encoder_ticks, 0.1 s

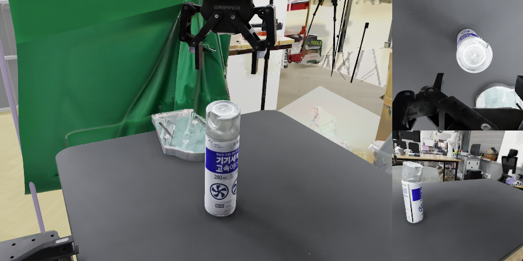R joints 12 2 19 -124 0 127 -21, 464 285 276, 3 0 -100, -78 62 -2, 88. Camera 220 -231 442, 31 84 -43, 94 -35 0
2190,2072,2265,633,2045,3498,1813,88

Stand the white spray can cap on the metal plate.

2195,2113,2270,685,2030,3472,1774,88
